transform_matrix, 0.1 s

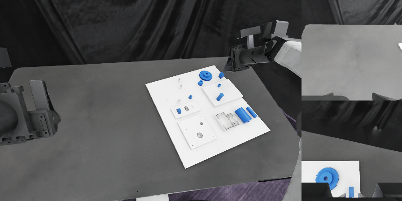R 565 -404 73, 68 14 -72, 19 -98 -1, 23. L 330 246 232, 73 -1 -68, -3 -100 -1, 74. Camera 157 40 536, 53 -13 -84, -17 -98 4
right matrix: 0.707 0.195 0.680 0.565 0.135 -0.981 0.140 -0.404 0.694 -0.007 -0.720 0.073; gripper: 0.023
left matrix: 0.680 -0.025 0.732 0.330 -0.024 -1.000 -0.012 0.246 0.732 -0.010 -0.681 0.232; gripper: 0.074

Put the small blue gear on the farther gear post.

right matrix: 0.689 0.230 0.687 0.571 0.164 -0.973 0.162 -0.399 0.706 0.001 -0.709 0.056
left matrix: 0.682 -0.025 0.731 0.330 -0.024 -1.000 -0.012 0.246 0.731 -0.010 -0.682 0.232
